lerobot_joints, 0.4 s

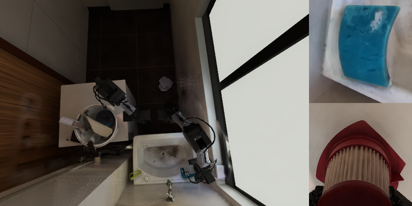R joints -135 105 42 -9 -8 -22, -217 -379 82, -13 -30 -95, -93 38 1, 57. L joints 23 121 73 -24 16 101, 419 267 110, 38 -13 -91, -91 -20 -35, 94. Camera 133 -2 1228, -20 1 -98, 5 100 0
{"right_j1.pos": -135.0, "right_j2.pos": 105.1, "right_j3.pos": 42.1, "right_j4.pos": -9.0, "right_j5.pos": -7.5, "right_j6.pos": -22.0, "right_grip.pos": 60, "left_j1.pos": 23.3, "left_j2.pos": 121.0, "left_j3.pos": 73.3, "left_j4.pos": -24.0, "left_j5.pos": 15.7, "left_j6.pos": 100.5, "left_grip.pos": 100}

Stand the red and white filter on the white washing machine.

{"right_j1.pos": -134.3, "right_j2.pos": 106.6, "right_j3.pos": 41.9, "right_j4.pos": -7.3, "right_j5.pos": -7.9, "right_j6.pos": -21.0, "right_grip.pos": 55, "left_j1.pos": 23.0, "left_j2.pos": 121.8, "left_j3.pos": 72.5, "left_j4.pos": -23.9, "left_j5.pos": 17.4, "left_j6.pos": 101.1, "left_grip.pos": 100}
